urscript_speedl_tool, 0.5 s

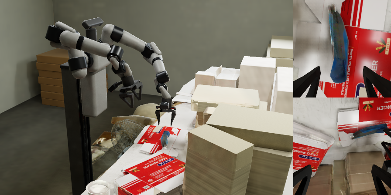R -54 567 1496, 30 95 -2, 37 -10 92, 85. L 98 745 1632, -8 90 -42, -98 0 17, 62. Camera 841, 0 34 94, 100 0 0

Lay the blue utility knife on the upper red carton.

speedl(in_tool([0.000, 0.000, 0.000, 0.00, 0.00, 0.00]), a=5) # right
rq_move(10) # right
speedl(in_tool([0.001, 0.000, 0.001, 0.00, 0.00, 0.00]), a=5) # left
rq_move(78) # left
